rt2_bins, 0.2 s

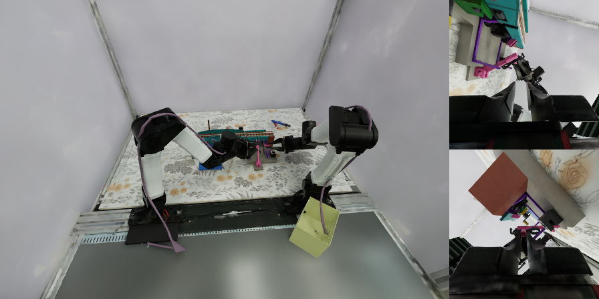R 281 -202 94, 51 71 -49, -69 -1 -72, 11. L 236 -117 137, 65 -71 -27, 28 -11 95, 28. Camera -381 67 707, 73 -6 -69, -8 -100 0

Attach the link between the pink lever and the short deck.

0 128 128 128 128 128 128 255 128 128 128 128 128 128 170
